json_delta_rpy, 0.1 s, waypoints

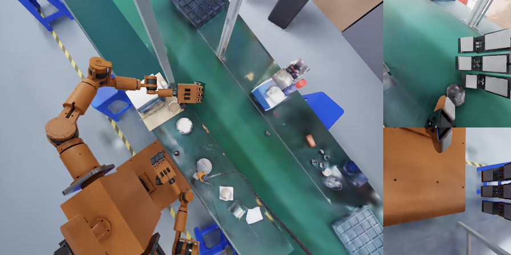R 87 44 -167, -16 -9 -98, -77 -61 19, 91, tips -130 -40 142, -196 -142 126, -175 -174 122, -148 -199 110. L 615 344 19, 8 49 -87, 97 14 17, 34, tips -132 62 127, -139 111 125, -103 126 124, -80 151 113. Camera 424 53 1168, 5 8 -100, 81 -58 -1

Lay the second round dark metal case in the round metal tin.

{"right": {"position": {"x": 0.1, "y": 0.0, "z": 0.0}, "rotation": {"roll": 0.0, "pitch": 0.0, "yaw": 0.1}, "index": {"index_x": 0.2, "index_y": 0.1, "index_z": 0.1}, "middle": {"middle_x": -0.8, "middle_y": -0.5, "middle_z": -0.4}, "ring": {"ring_x": -0.3, "ring_y": -0.2, "ring_z": -0.2}}, "left": {"position": {"x": -9.0, "y": -5.9, "z": 35.3}, "rotation": {"roll": 0.2, "pitch": -0.3, "yaw": -0.1}, "grip": 0.27, "thumb": {"thumb_x": -0.2, "thumb_y": -0.8, "thumb_z": 0.6}, "index": {"index_x": -0.2, "index_y": 0.3, "index_z": 0.2}}}
